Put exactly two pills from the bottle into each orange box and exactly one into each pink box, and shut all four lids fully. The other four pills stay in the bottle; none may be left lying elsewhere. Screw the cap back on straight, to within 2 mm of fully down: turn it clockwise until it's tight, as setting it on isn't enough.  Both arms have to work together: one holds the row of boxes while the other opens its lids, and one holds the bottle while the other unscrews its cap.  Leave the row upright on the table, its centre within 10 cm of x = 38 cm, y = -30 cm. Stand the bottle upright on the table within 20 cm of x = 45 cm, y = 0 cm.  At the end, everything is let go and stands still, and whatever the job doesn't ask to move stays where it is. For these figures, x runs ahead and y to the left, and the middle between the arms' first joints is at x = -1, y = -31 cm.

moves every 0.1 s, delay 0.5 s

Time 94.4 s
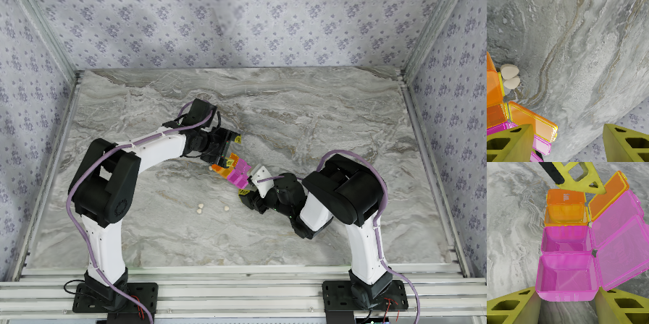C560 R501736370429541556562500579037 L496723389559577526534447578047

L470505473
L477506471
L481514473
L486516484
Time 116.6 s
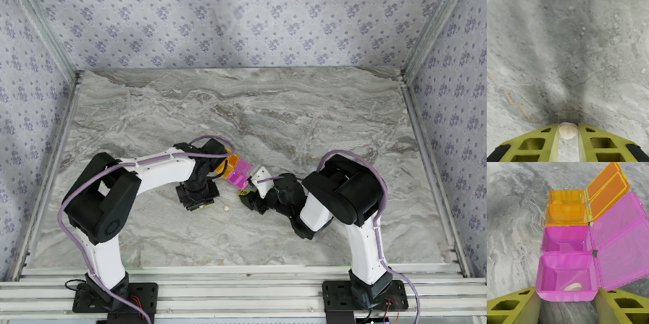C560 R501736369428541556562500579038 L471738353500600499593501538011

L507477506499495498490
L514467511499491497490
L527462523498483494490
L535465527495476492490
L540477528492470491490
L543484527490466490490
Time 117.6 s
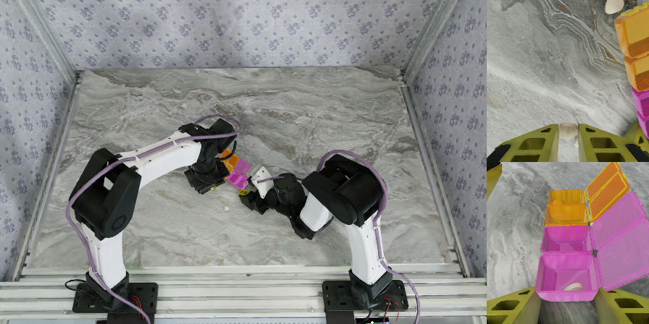C560 R501736369428541556562500579038 L480727364505600503585494552011

L509509499494493496490
L508506500497496496490
L508502501498498495490
L508499501499499495490
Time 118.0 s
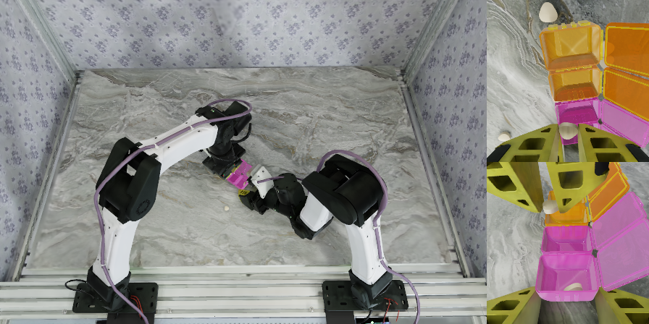C560 R501736369428541556562500579038 L492727374512599502567491574011

L507499500498499495490
L506499499498499496490
L506499498497500496490
L505499498497500496490
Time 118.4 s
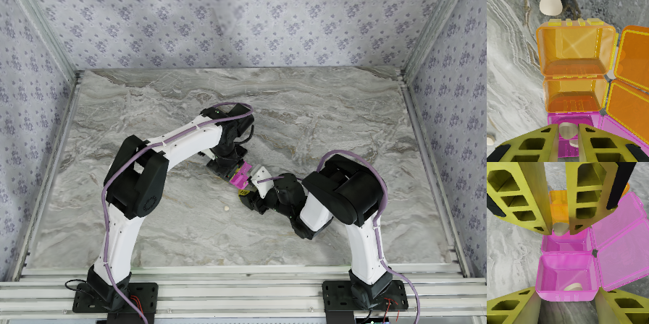C560 R501736369428541556562500579038 L493731374512599499561494579011

L504499499498500497490
L503498500
L502498500
L501498501
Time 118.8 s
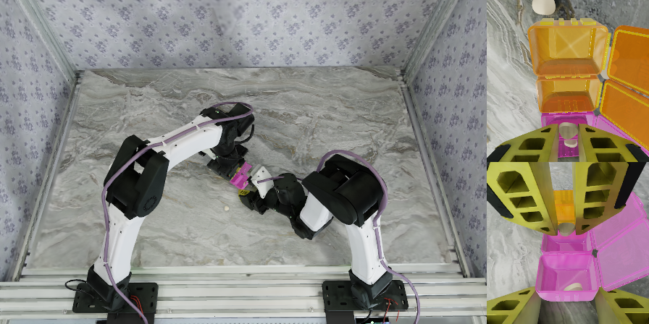C560 R501736369428541556562500579038 L493731374513599500560492580011

L501499502
L500499502
L501499502
L500498501
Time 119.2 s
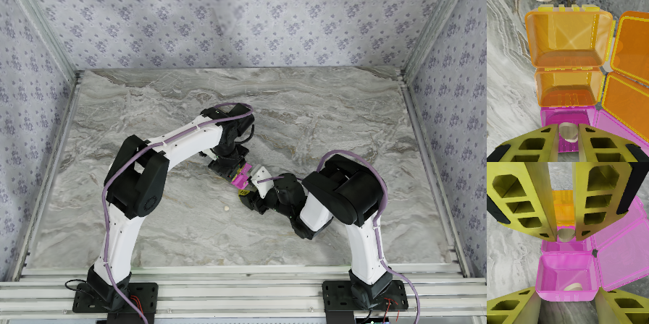C560 R501736369428541556562500579038 L495731373515599497560493580011

L501498501
hold
hold
hold
hold
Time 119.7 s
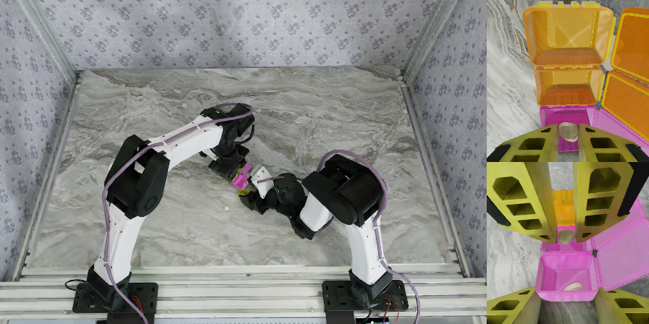C560 R501736369428541556562500579038 L495731373516599497560493580011

hold
L499500500500500500514
L499500500500500500511
L499500500500500500508
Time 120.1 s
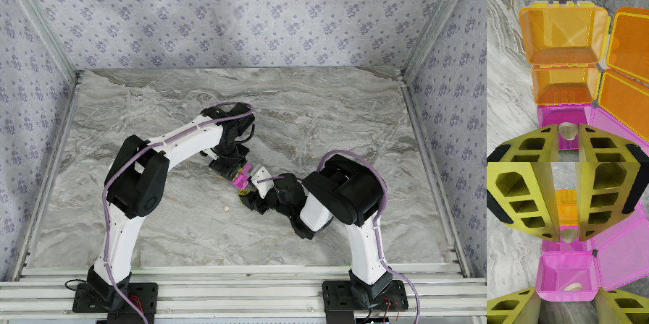C560 R501736369428541556562500579038 L495730374516599497560492580011

hold
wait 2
L498493499
L497485498501501500500
L490473495504506502500
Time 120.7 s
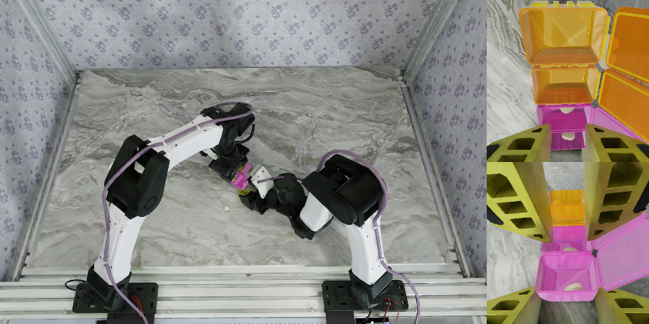C560 R501736369428541556562500579038 L495730374516599497560492580021

L483461492507510504500
L471455487513520508500
L459454484519527511500
L455471477523534515500
L460487475525538518500
L481502476528542518500
L498508480531543517500
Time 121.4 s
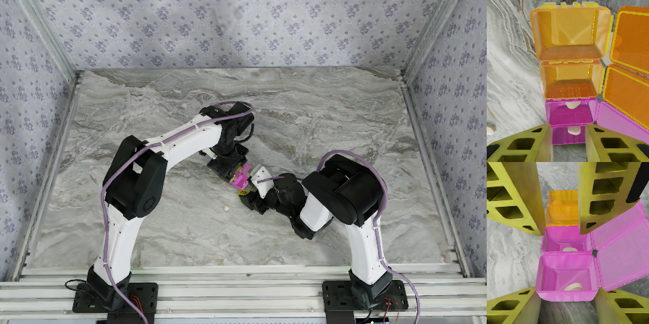C560 R501736369428541556562500579038 L494727373515599498563492577021

L514512483531540515500
L522513487531537512500
L521513495528528508500
L517512501524521505500
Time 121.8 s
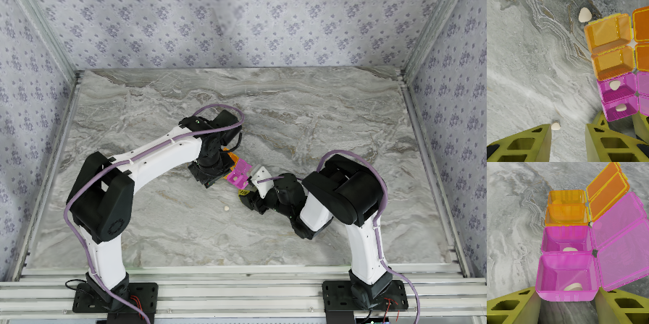C560 R501736369428541556562500579038 L481720363505599512584490553021

L511506509519512501500
L507503513515507500500
L502501512511503500500
L500500509508502501500
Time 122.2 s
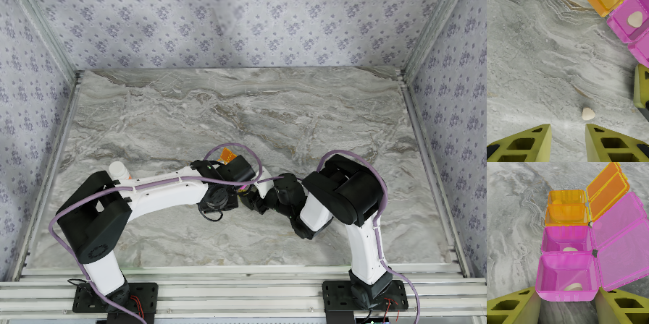C560 R501736369428541556562500579038 L484729350498595531599499511021

L498500506506502502500
L497501504505502502500
L496502503505502503500
L496502503505501503500
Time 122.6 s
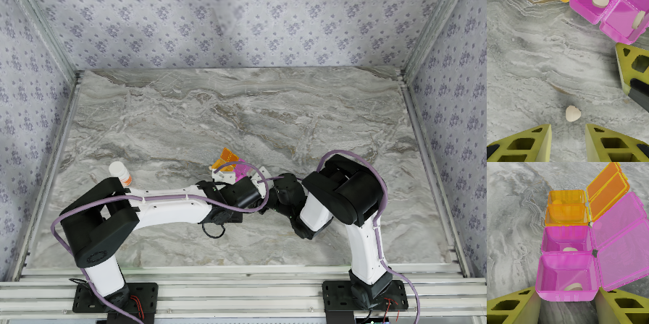C560 R501736369428541556562500579038 L488733350502590543600499497021

L496501502504501502500
L498500502
L499500502
hold
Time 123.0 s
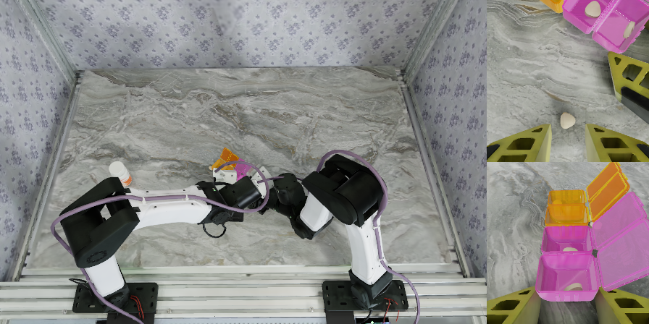C560 R501736369428541556562500579038 L488733351503589545600498497021

hold
hold
hold
L500497499498496499500
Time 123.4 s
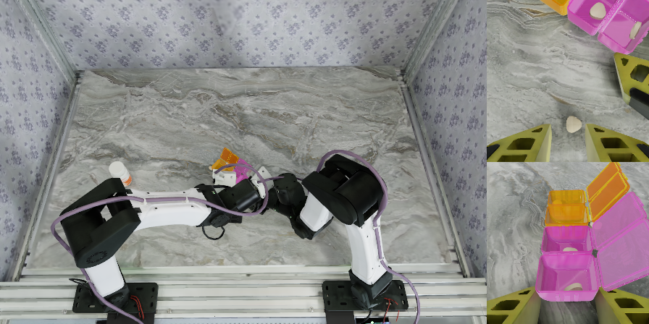C560 R501736369428541556562500579038 L487733352501588548600501496021

L500495499496493498500
L500490499492485496500
L502484499488477494500
L502482498483468491500
L497484495479461491500
L492493491475457491500
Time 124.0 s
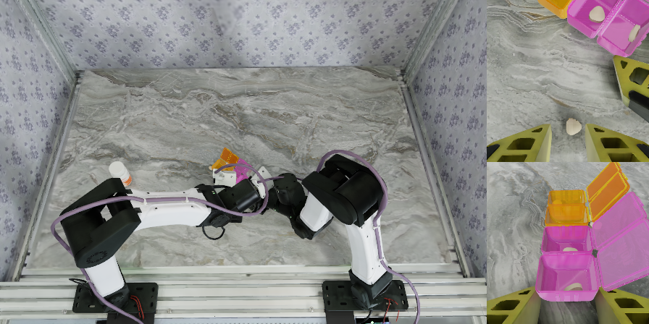C560 R501736369428541556562500579038 L487733352501587549600501496021

L491500487473456491500
L491511485472455491500
L492517484472455490500
L494519484474459491500
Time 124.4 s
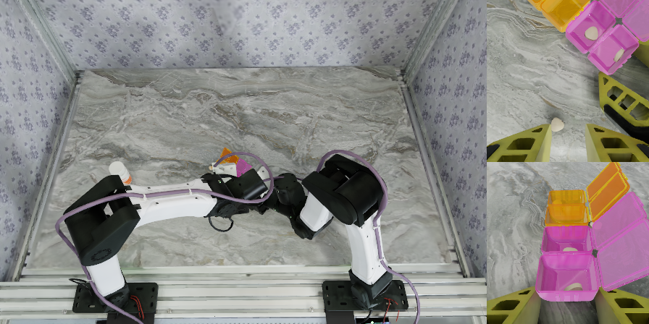C560 R501736369428541556562500579038 L491727354500590544599493515021

L497517485476463491500
L501511487481471493500
L502506489485478494500
L502501490489486496500
